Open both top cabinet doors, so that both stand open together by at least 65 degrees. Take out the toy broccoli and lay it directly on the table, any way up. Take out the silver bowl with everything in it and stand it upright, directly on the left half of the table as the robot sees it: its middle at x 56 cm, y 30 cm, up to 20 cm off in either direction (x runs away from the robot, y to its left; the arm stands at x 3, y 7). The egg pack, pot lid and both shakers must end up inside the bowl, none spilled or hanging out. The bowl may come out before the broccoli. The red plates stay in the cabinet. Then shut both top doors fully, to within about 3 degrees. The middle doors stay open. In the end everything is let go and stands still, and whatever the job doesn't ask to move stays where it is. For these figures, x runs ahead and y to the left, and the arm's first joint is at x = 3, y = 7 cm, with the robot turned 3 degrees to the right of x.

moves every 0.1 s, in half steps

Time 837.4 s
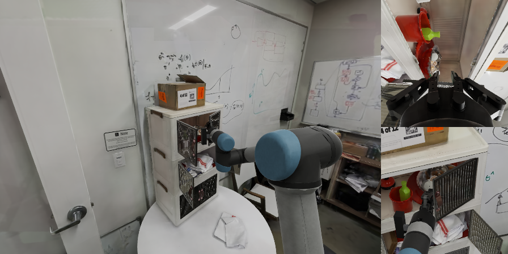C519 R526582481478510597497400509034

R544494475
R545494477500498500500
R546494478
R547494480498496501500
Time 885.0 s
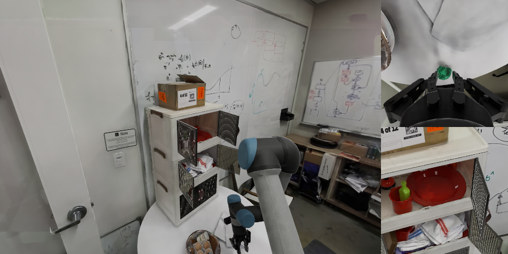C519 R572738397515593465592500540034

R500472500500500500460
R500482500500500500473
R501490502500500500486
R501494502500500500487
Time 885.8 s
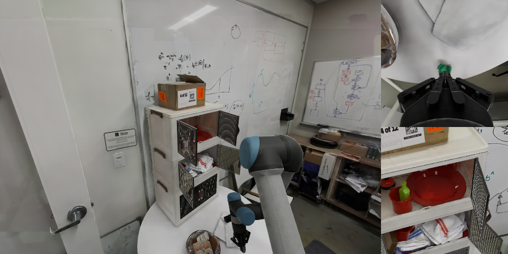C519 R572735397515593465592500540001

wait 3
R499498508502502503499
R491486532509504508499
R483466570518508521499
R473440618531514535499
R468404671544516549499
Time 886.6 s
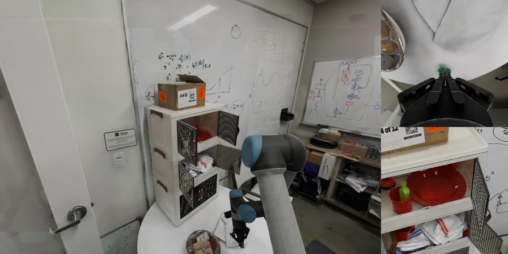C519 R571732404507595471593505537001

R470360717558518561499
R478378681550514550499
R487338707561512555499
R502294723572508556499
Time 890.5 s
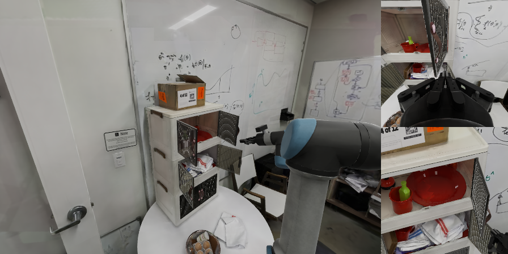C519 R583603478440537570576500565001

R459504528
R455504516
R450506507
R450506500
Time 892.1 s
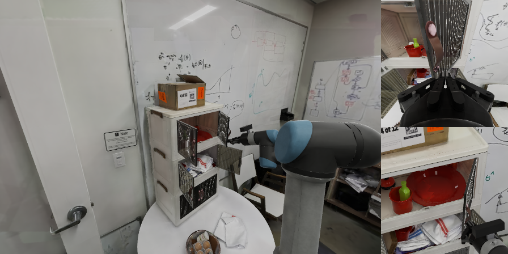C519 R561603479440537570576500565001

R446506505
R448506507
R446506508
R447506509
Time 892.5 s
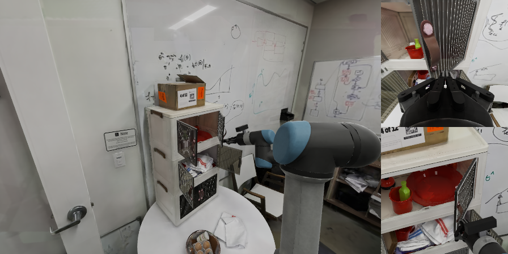C519 R556603480440537570576500565001

R447506509
R447504512
R447504512
R448504514
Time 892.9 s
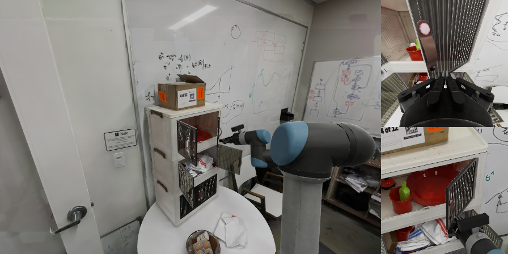C519 R550603481440537570576500565001

R448506514
R448506514
R448506517
R448506517
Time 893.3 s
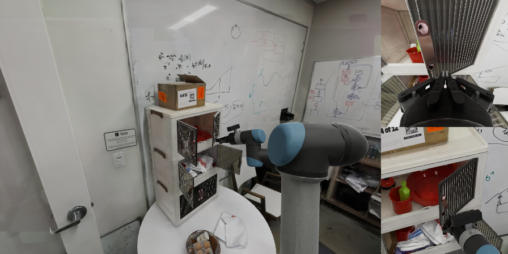C519 R545603482440537570576500565001

R450506517
R461506514
R464504515
R466504515
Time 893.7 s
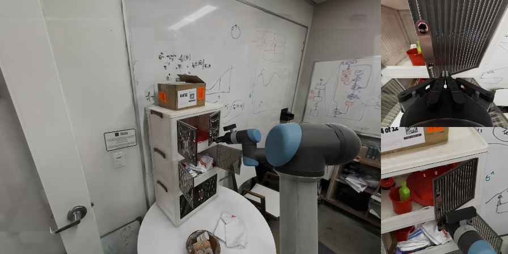C519 R539603484440537570576500565001

R466504515
R468506514
R469506515
R472506513
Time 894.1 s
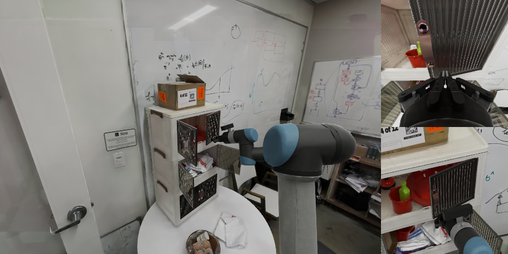C519 R536603486440537570576500565001

R474506512
R476506511
R478506511
R480506510
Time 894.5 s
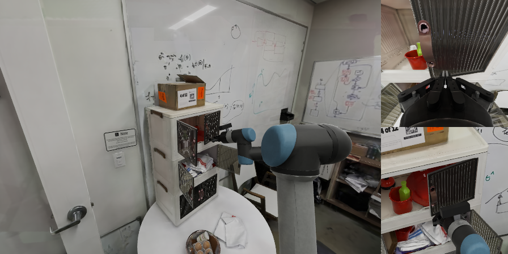C519 R534603488440537570576500565001

R482506509
R482506509
R485506506
R486508505
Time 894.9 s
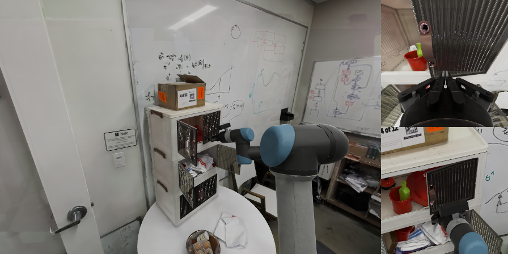C519 R532603489440537571576500565001

R486508505
R486508505
R486508505
R486508505
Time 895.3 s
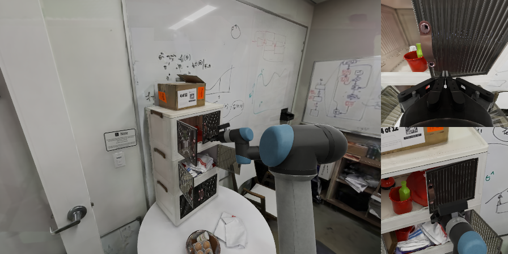C519 R531603489440537571576500565001

R488508504
R488508504
R488508504
R486508505
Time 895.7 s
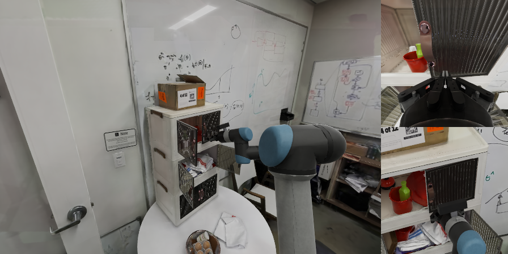C519 R531603490440537571576500565001

R486508505
R486508505
R486508505
R488508504
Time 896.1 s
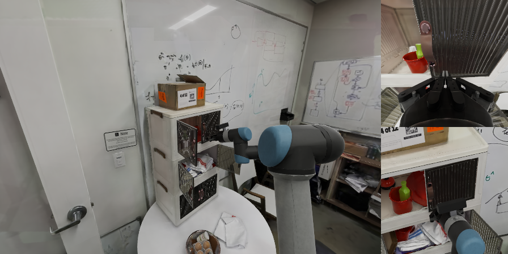C519 R530603491440537571576500565001

R490508503
R491508502
R493508500
R494508499
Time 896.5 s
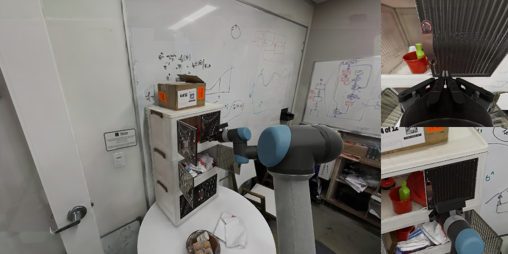C519 R529603491439537570576500565001

R496506501
hold
hold
hold
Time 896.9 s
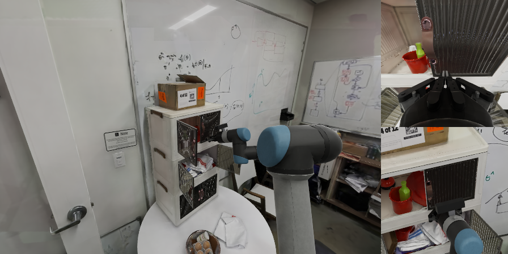C519 R528604491439537570576501565001

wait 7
R498494487
R487486452502498499499
R472476402502496499499
R455470339500492500499
R442468279500490500499
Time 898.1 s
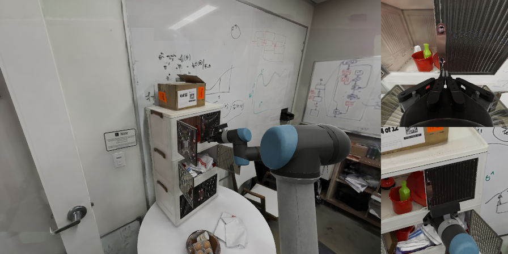C519 R526601481439537570575500566001

R439472227500486500499
R452482274499490498499
R455494252499488498499
R462508239499488498499
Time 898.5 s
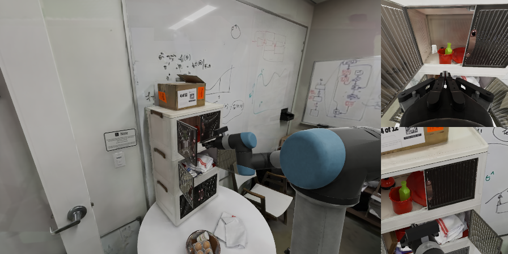C519 R519598452435537566572500570001

R472510292500490500499
R478522280500490500499
R484530285500490500499
R488534297500490500499
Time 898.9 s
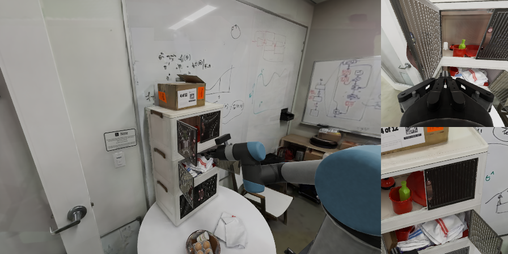C519 R516600426433537564569500573001

R493532333500492500499
R496526384
R497518430
R499512461
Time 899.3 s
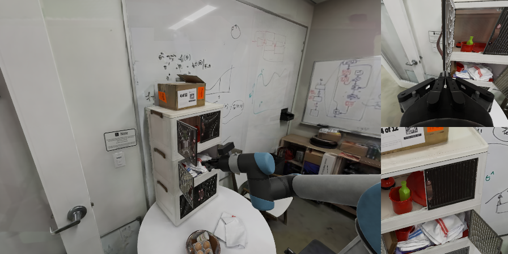C519 R516603411431537562567500575001

R500508480
R500506490
R501504494
hold
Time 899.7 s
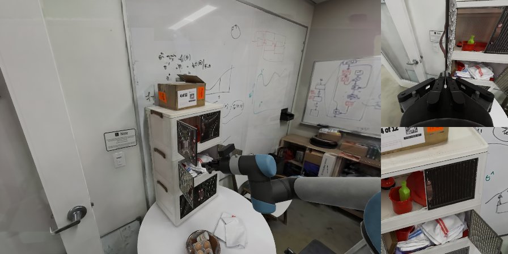C519 R516604408431537562566500575001

hold
hold
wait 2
R487500500500510500499
R476500498500518500499
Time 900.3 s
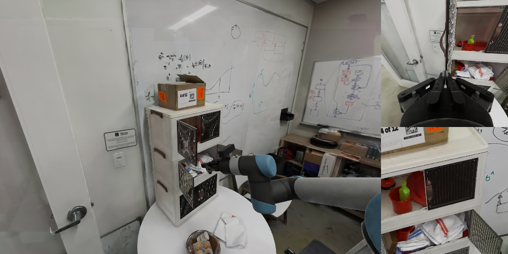C519 R515604408431538562567500574001

R466498495500528500499
R460498493500534500499
R457496492500538500499
R456496491500538500499
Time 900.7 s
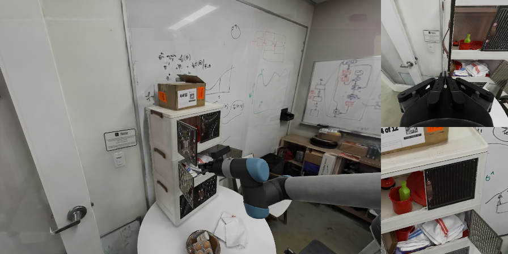C519 R511604407440538570576500565001

R456496498501536502499
R456496505501532502499
R455496513501528502499
R456496518501526502499
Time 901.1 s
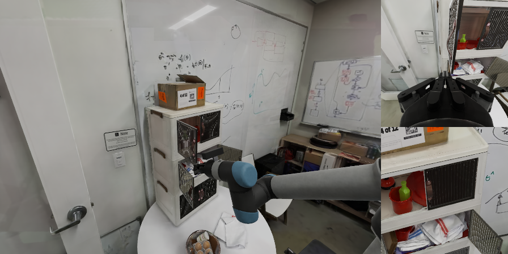C519 R506604407450538578584500554001

R462498526501520502499
R471498534500512500499
R477498540500508500499
R481498544
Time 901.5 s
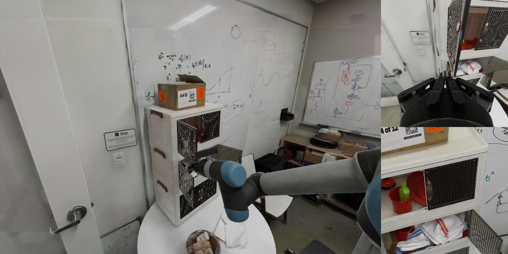C519 R502604411455538581588500548001

R495498544
R508498541
R523500540
R531500539
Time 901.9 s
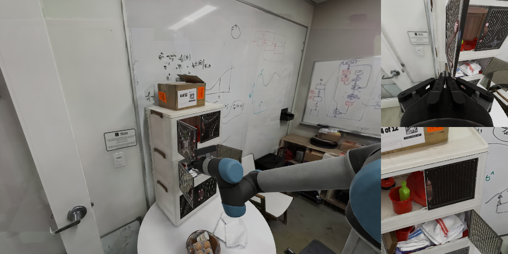C519 R502604415456538581588500548001

R534500539500498500499
R536500538
R536498538
R536498538503496500499
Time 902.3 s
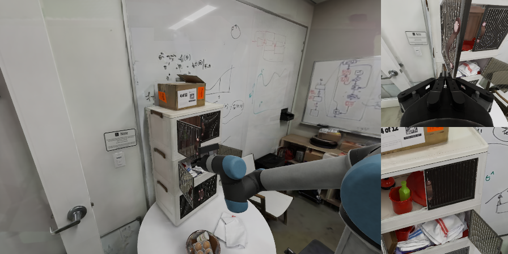C519 R506604420455538581588500548001

R536498538
R536498538
R536498538500496500499
R533498541
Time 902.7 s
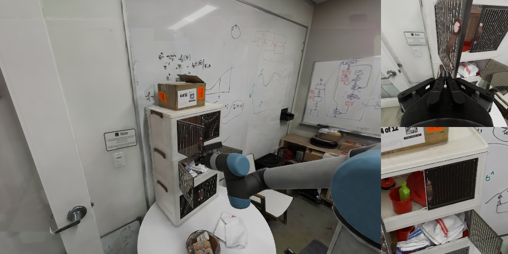C519 R510604424454538580587500550001

R531498542
R529500543500496500499
R529498543
R526498545500496500499
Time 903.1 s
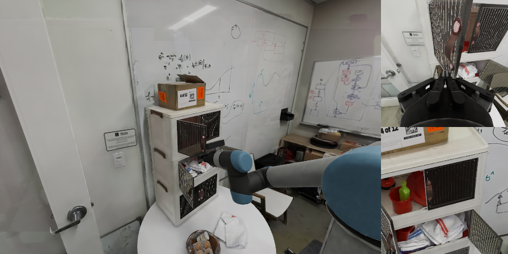C519 R513604429453538580586500551001

R525498546500496500499
R523498548
R523500548500496500499
R521500549500496500499
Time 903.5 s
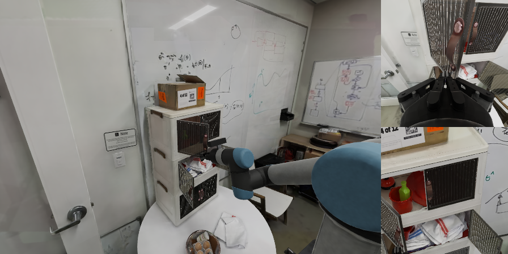C519 R516604434451538579585500552001

R518500551500494500499
R515500551
R514500552
R511500552502496499499
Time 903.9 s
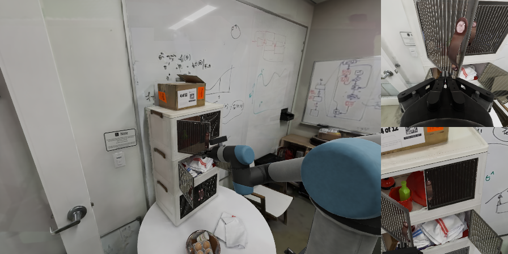C519 R518604439450538578584500554001

R509500553502496499499
R509500553
R507500552500494500499
R507500552
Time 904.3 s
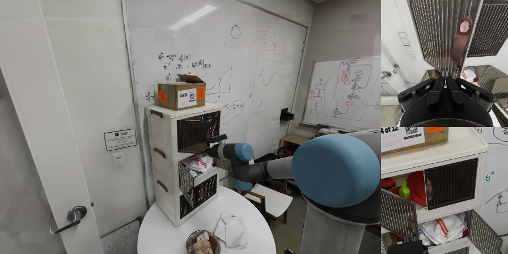C519 R518604445448538577583500556001

R505500554
R504500552500494500499
R502500553
R502500553
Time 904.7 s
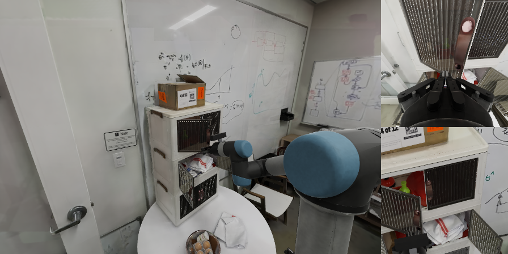C519 R519604451447538576582500558001

R499500553500496500499
R499500553500496500499
R498500554500494500499
R497500552
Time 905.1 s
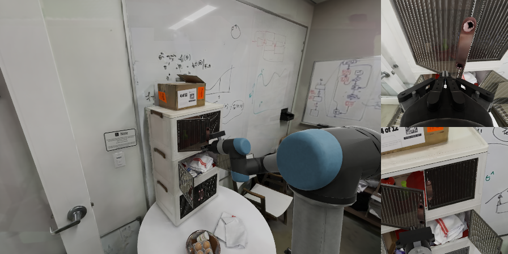C519 R518604457445538575581500559001

R495500554
R495500554500496500499
R495500554500496500499
R492500553500494500499
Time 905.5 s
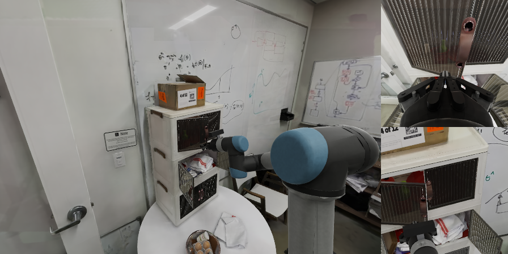C519 R517604463444538574580500561001

R491500552
R488500551
R488502551500494500499
R485502551
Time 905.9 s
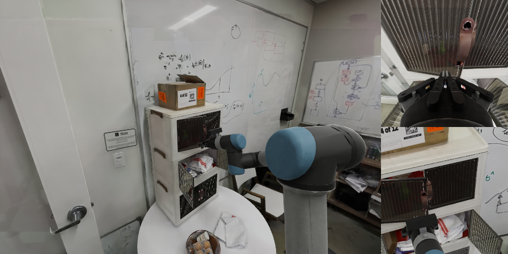C519 R516604469442538572578500562001

R487502550
R488500544500496500499
R489500538
R489500533500496500499
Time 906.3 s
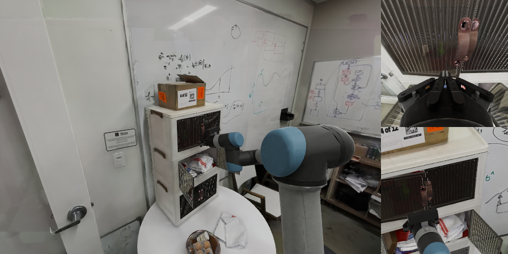C519 R514604474441538571577501564001

R490500530
R492502523
R496502518
R505498504
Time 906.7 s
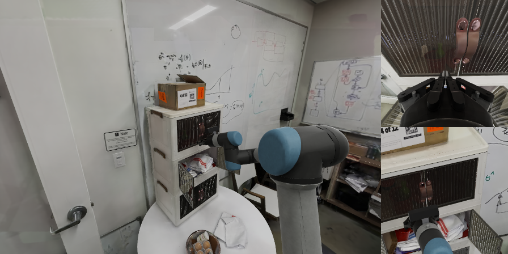C519 R513604476440538571576501565001

R513494490
R514494489
R514494489
R516488485504500502540
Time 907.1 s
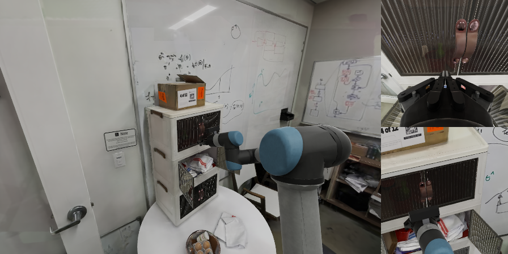C519 R514603475440538570576501565001

R521480482505500504540
R523474478509500506540
R526470475510500507540
R527468472510500507540
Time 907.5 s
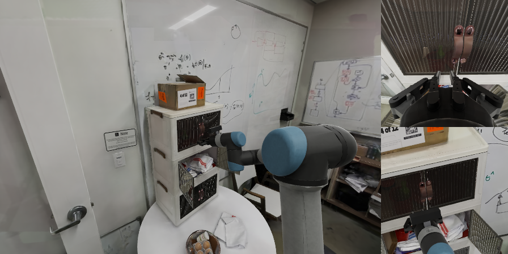C519 R516601473439535571576500565034

R528466471512500509540
R528466471512500509540
R530464470512500509540
R530464470512500509534
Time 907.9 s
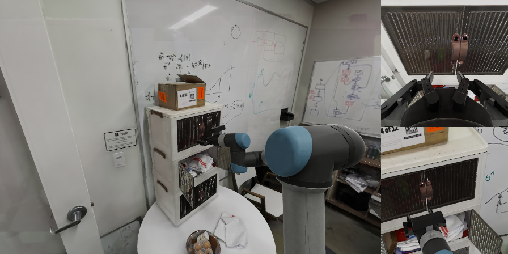C519 R519597469438529573576500565071

R530464470512500509521
R530466470510500510507
R528466471510500510500
R523472478508500507500
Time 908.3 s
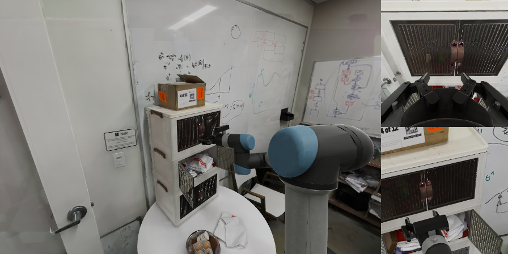C519 R522593466437524574576500565085

R518478481506500505500
R513484488
R510490493
R508494497
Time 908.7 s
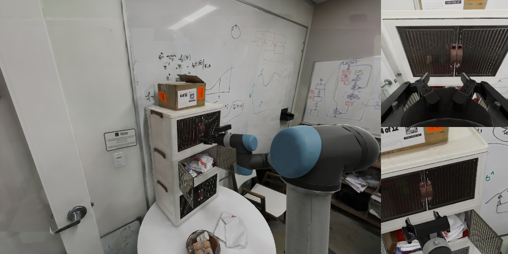C519 R523591464436521574576500565085

R504496499
R504496499
R503498500
hold
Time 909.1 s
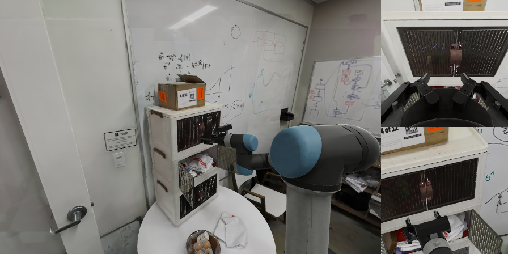C519 R524591464436521574576500565085

hold
hold
hold
hold
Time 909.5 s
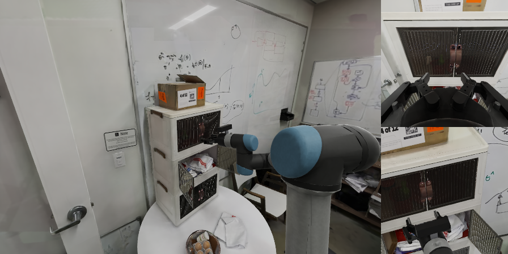C519 R524591464436521574576500565085

hold
hold
hold
hold
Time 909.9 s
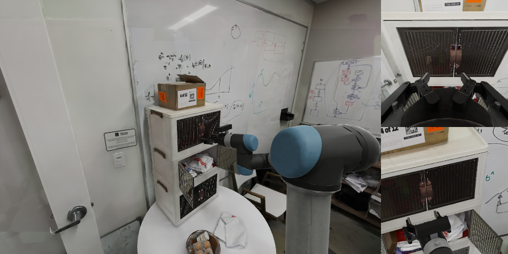C519 R524591464436521574576500565085

done
